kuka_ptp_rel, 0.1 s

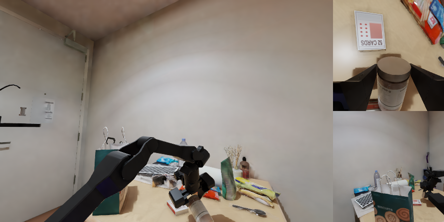R joints -22 143 128 -49 -13 -66, 555 -190 72, 47 4 -88, 64 -70 31, 55. Camera -38 -298 387, 92 37 10, 37 -93 3

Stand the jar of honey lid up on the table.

PTP_REL {A1 -0.18, A2 -0.10, A3 0.21, A4 -0.38, A5 -0.06, A6 -0.17}
GRIP(52.2)
